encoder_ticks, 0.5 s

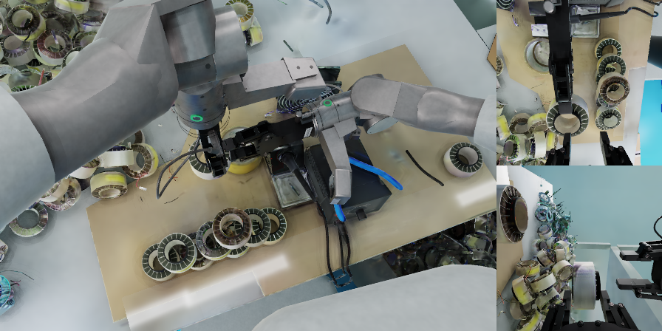R joints 64 52 -95 -86 -49 -43 -40, 382 -14 193, -1 100 -1, -1 1 100, 37. L joints -139 8 128 -98 -84 52 -49, 357 19 253, 0 0 -100, -100 0 0, 36. Camera 107 50 832, 35 -12 -93, -33 -95 0
2771,2637,963,1070,1489,1558,1592,37,461,2141,3503,938,1087,2640,1491,36

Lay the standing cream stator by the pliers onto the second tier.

2765,2636,968,1064,1498,1557,1598,0,460,2140,3504,938,1086,2639,1492,37
